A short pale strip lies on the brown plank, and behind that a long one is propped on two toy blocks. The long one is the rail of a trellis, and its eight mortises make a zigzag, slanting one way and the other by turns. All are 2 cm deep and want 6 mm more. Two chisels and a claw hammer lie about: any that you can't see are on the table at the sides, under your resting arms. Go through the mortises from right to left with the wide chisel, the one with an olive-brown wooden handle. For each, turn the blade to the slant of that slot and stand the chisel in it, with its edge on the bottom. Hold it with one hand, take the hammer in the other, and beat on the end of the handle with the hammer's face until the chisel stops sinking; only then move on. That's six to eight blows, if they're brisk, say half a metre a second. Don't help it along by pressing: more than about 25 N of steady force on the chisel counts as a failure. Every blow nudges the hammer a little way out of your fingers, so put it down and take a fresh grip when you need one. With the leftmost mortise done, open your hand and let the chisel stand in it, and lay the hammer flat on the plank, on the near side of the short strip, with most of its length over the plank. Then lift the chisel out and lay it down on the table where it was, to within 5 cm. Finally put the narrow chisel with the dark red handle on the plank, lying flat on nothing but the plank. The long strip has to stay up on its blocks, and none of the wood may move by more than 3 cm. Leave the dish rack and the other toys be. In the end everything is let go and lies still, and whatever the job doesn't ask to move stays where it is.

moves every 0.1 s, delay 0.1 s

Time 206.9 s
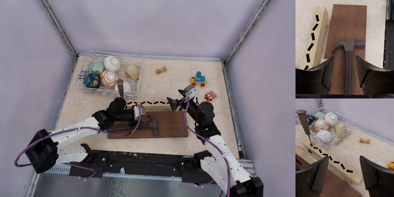C563 R528678353441505580580496559071 L490706329587546516517503401054

L433498527495469502500
R492500499499501500500 L428504531495464501500
R484501499498502500500 L426509530494461500500
R460504497494506500500 L424509529495460499500
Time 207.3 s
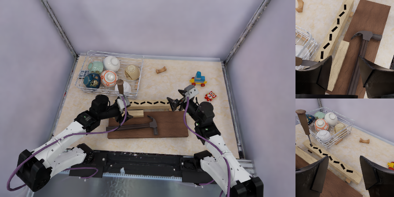C563 R526679352441506580580496560071 L467701339576545546550504413060

R443505496491511500500 L424508527496460498500
R430502498489517501500 L423506525496460498500
R430497503489523501500 L423505523497460497500
R435498508489528501500 L422505521497461496500
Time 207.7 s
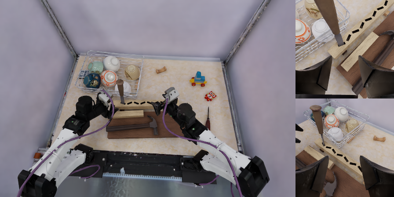C563 R504684348440515579580500561071 L447700348555544570578503437060

R437498507488530501500 L421506518498461496500
R438494507490529502500 L421505515499461496500
R437496507489527502500 L423503513500461496500
R446502512491522501500 L426501511501462496500
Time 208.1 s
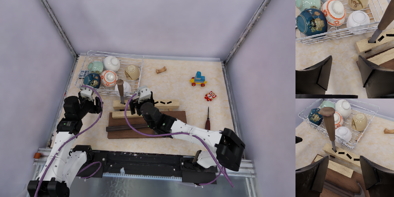C563 R474686349459527587591506541071 L419701354519545587598501478060

R454507517493517499500 L427497511503463496500
R473507517496512498500 L442497510504470496500
R483504515498508498500 L455496510504477497500
R495498507500505499500 L475495509504487498500
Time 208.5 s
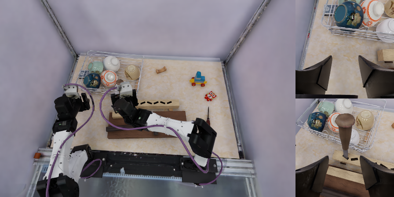C563 R460690354469533589595508530071 L401702355492545589600499510060

R499493504500503500500 L485494508504492499500
R502491503 L491493508505496499500
R502491503 L493492508505497500500
R502491503 L494493508504498500500
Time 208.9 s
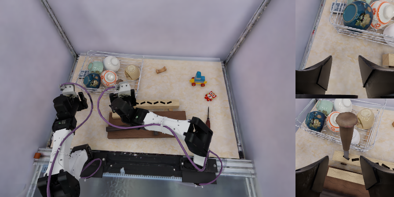C563 R460690355470533589595508529071 L399702356488545588599498515060

R502491503 L495494507504498499500
R501492503 L496495506503498499500
R502495502 L497496504
R502499501 L499498503
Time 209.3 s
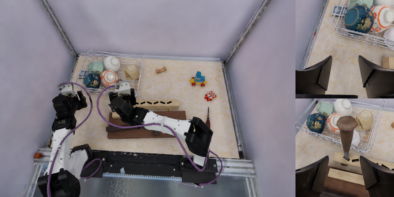C563 R460688355471533590596509528071 L398701357486543589599497516060

L500498501
L500499501
hold
hold
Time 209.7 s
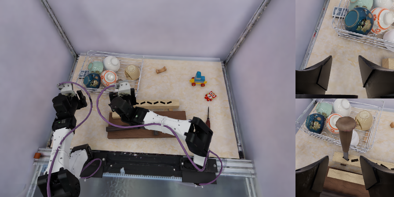C563 R460688355472533590596508527071 L398701357486542590599497517060

R498502504501500500484
R497504509501501500484
R493508520501502500488
R489512530501503501500
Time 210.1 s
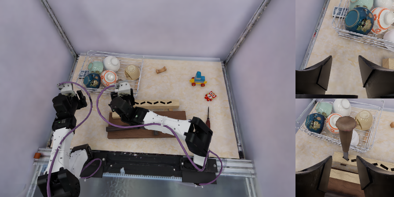C563 R460689355472533590596507527055 L397701357486542590599497517060

R487513538502504502500
R487513540502504502500
R487508532503502502500
R487503524503500503500
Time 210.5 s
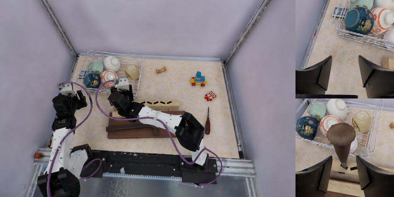C563 R458696368479534592598507520055 L397701357486542590599497517060

R490498513503498503500
R491494507502498503500
R492493504502497503500
R492494503501497502500
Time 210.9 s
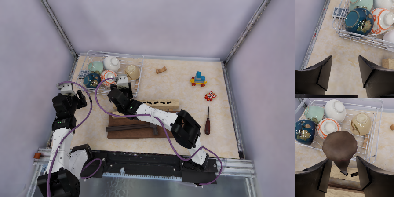C563 R457696370480532592598507519055 L397700358486542590599497517060

R493498502501497501500
R494498502501497501500
R494499502501497501500
R496500501
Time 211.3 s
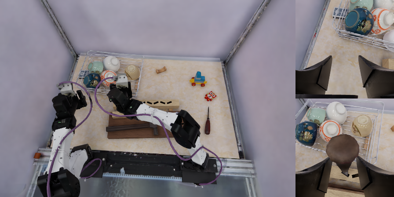C563 R456695371478531592598508520055 L397700358486542590599497517060

R497500501
hold
hold
hold
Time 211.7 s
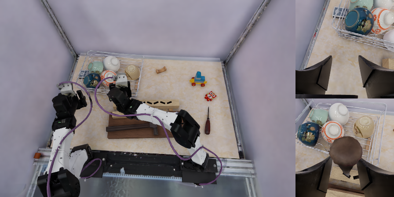C563 R455695371476530592597509522055 L397700357486542590599497517060

R501502499
R501501500
R501502499
R501502499
R501502500
R501502500
R501502499499501499460
R501502500499501499460
R501501500500501500460
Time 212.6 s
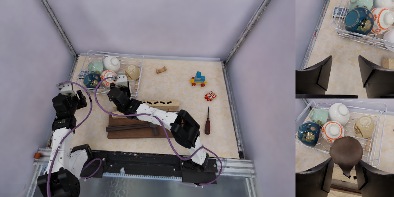C563 R455695371476530592597509522030 L397700357486542590599497517060

R501501499500500499471
R501501499500500499471
R501501499500500499471
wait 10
R501498500500500501490
R501495501501501502490
R502491500
R503486500501500503490
R506479500502500505490
R509471500503501506490
R512460499504500508490
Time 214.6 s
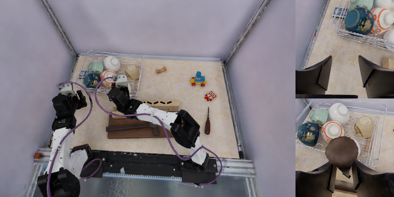C563 R455695371476530592597509522031 L397700357486542590599497517060

R514449499505500510490
R514437498506500512490
R514426498508501515490
R519426497508501514490
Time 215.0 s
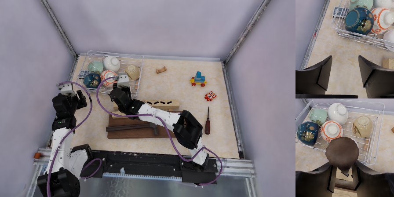C563 R458691370476530592597509522031 L397700357486542590599497517060

R523431495507501513490
R540437491505503513490
R553441487503504513490
R566449490497511518490
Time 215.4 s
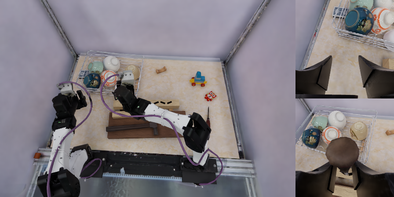C563 R467683367477529593597511521030 L397700357486542590599497517060

R571452494493517524490
R572461500489524529490
R574476502486527530490
R574489502483529529490
